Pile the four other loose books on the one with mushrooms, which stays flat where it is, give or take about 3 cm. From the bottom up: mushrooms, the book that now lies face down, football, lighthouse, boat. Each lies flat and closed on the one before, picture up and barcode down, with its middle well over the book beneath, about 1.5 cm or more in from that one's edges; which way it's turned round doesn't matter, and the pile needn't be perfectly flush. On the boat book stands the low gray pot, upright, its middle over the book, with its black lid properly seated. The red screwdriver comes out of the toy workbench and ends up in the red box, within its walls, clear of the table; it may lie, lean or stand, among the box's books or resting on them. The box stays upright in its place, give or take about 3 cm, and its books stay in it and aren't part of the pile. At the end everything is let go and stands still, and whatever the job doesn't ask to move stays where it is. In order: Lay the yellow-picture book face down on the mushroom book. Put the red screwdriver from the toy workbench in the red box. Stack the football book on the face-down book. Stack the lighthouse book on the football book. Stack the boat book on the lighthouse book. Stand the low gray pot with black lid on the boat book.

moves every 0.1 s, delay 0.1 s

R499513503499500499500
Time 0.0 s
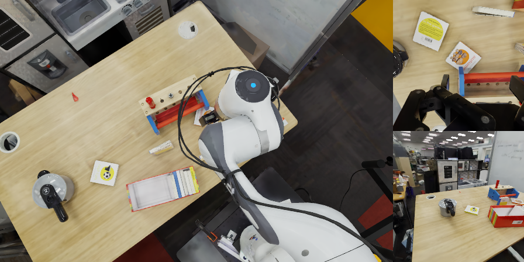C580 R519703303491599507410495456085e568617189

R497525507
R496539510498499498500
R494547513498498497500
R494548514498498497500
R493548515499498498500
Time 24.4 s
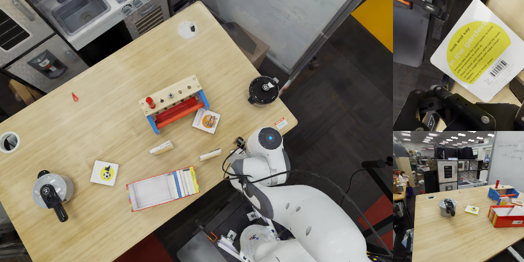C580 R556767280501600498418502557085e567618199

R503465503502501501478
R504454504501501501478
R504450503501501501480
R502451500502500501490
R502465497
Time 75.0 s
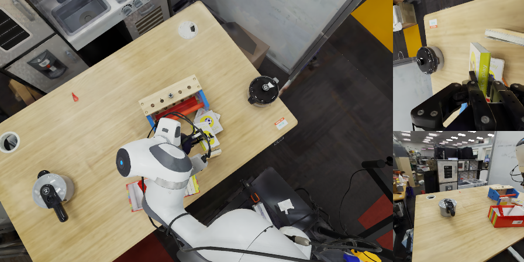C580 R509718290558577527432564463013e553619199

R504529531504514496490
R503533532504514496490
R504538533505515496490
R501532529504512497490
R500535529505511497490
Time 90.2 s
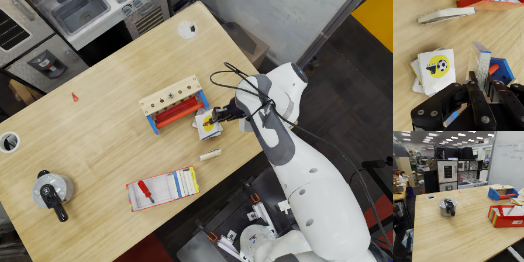C580 R516725304438575478426434488013e559621211

R503536524507487509490
R498537524505491506490
R494533521503494503490
R492529518502496503490
R493518516502497502490
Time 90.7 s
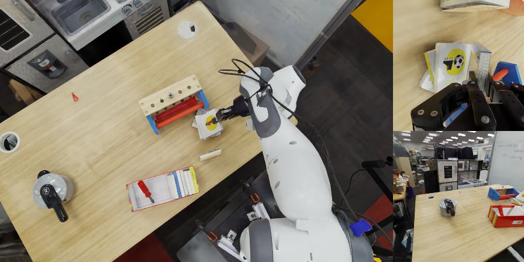C580 R518739307435572475432430478013e551626222

R495508514502497502490
R497502513502498502490
R497502512
R497502512
R497502512
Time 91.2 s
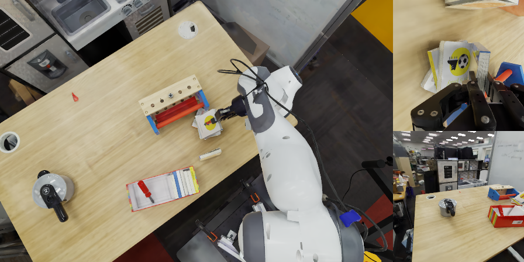C580 R518740308434571475433430477013e549628225

R496509509501498501540
R495516506500499500540
R495522502500499500540
R496524500500499500535
R504516503501500500526
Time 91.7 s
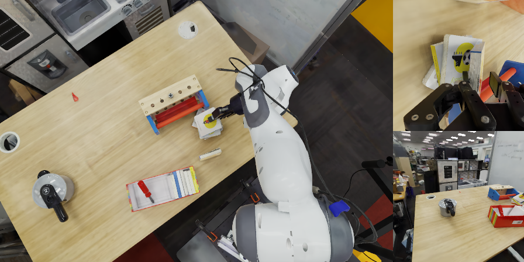C580 R516746310434570474434429476041e546631229

R513508507501500500517
R519498510501500500508
R521491511
R517476508
R514465504
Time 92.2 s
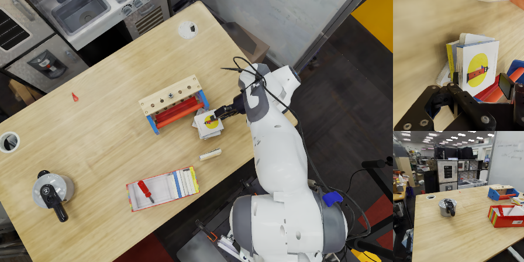C580 R521747313433570475434429476059e546633231

R511455501
R510448498
R507457495
R505470493
R504484492
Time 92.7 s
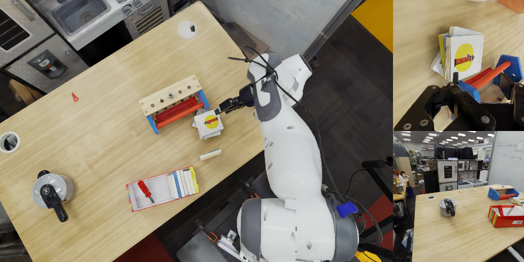C580 R524734316433570475435429473059e549631229

R503492491
R503496491498501498500
R502495492
R501495494
R500496495
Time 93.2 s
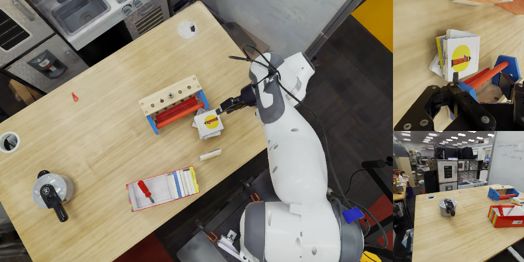C580 R525733315434571474434429475059e551629228

R499498496
R499500498
hold
R500502501
R500503503
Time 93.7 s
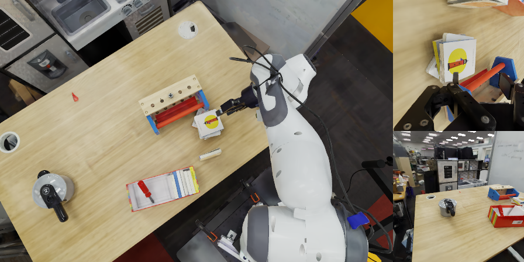C580 R524732313434570474434429475059e551628226

R501502503
R501502503
R500502502
R500501502
hold
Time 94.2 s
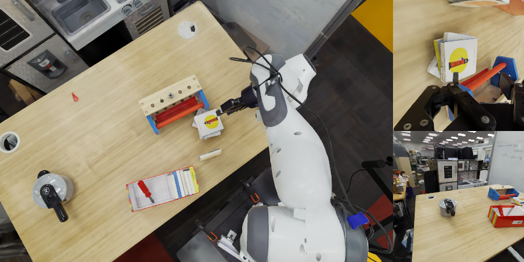C580 R525732314434571475434429475059e551628225

hold
R499501497503496499500
R498500493507492498500
R496499487512487496500
R494497481516483496500
R492494477518481496500
R492493474519480497500
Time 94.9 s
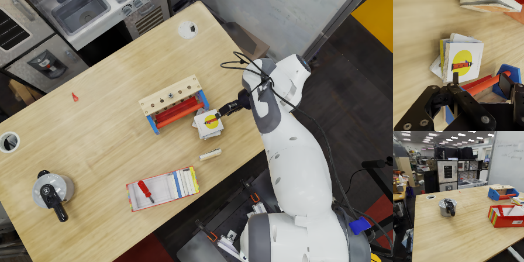C580 R524734311443578476434438457059e552626221

R493492473519479497500
R493493472518478497500
R493493472517478497500
R493493473517477497500
R493494473517477496500
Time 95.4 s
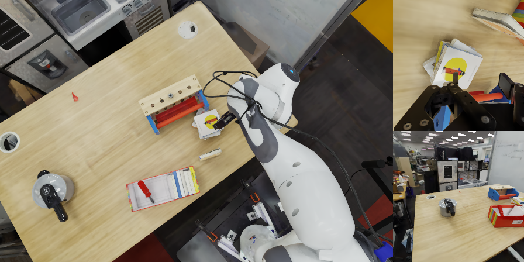C580 R521733303455587480445455430059e559621209

R494494474516477496500
R494494474515476496500
R494494474514476496500
R495494475514476495500
R495495476513475494500
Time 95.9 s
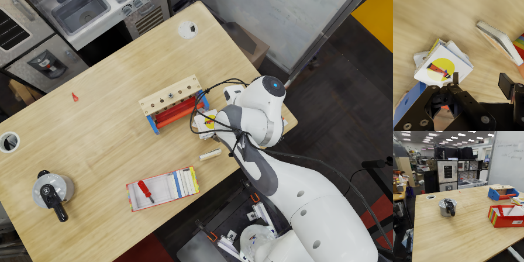C580 R519732295468594485465474410059e567618200

R496495476512475494500
R496495476512475494500
R497496477511475493500
R497496476510475493500
R497496477509474492500
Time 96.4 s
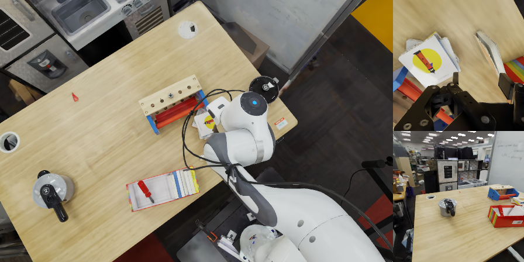C580 R516730287482598491493489401059e573618193

R497496478508475492500
R499497484506481495500
R500498487505484495500
R502498489504486496500
R502498490503486495500
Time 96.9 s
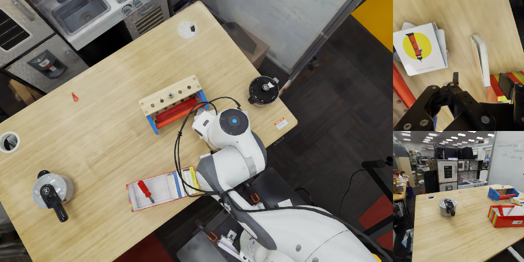C580 R515730280493600496516497401059e576618188

R502498490503487496500
R502498490503487496500
R502498490503488495500
R502498490502488496500
R503498492501492497500
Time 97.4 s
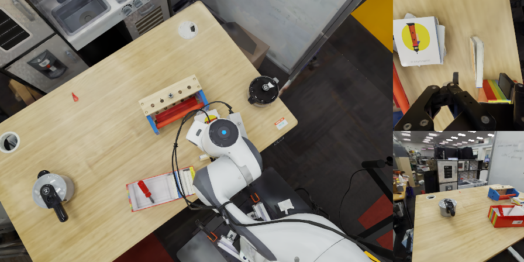C580 R513729277498600500530500405059e578618186

R504498495500495498500
R505499497500497499500
R506499498
R505499499
R505499499
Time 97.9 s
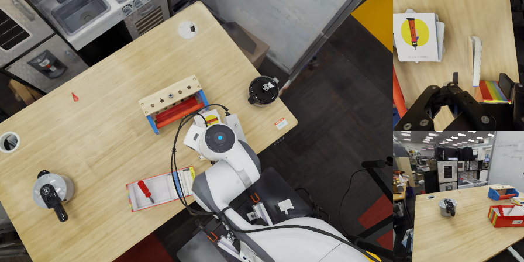C580 R513729276499600501533501406059e579618185

R505499499
R505499500
R505499500
R504499500
R502499499
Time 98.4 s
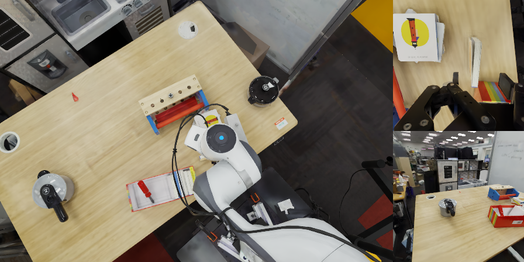C580 R514729276499600500534501406059e579618185

hold
hold
hold
hold
hold
R500513500500501500480
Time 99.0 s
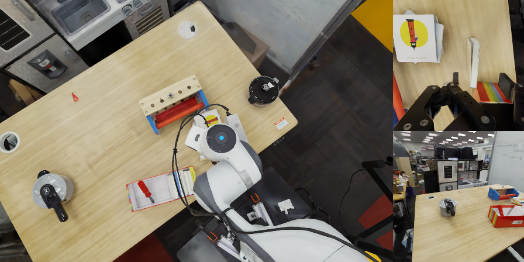C580 R515729276500600500534500406059e579618185

R501526500500501500480
R500537501500501500483
R499544503500501500492
R498543505
R498541506
